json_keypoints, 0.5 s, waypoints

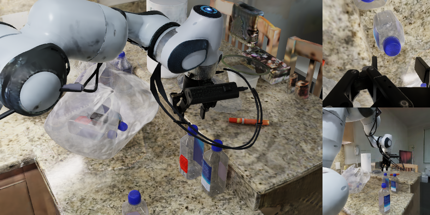R 625 142 212, 4 16 -99, -97 25 0, 61. Camera 60 -622 886, 43 71 -56, 86 -52 0
{"arm": {"points": [619.6, 122.2, 330.4, 663.8, 131.6, 212.1, 585.7, 151.9, 212.1]}}

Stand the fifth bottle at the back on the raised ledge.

{"arm": {"points": [618.4, 118.6, 295.7, 664.3, 121.0, 177.8, 587.3, 144.2, 175.7]}}
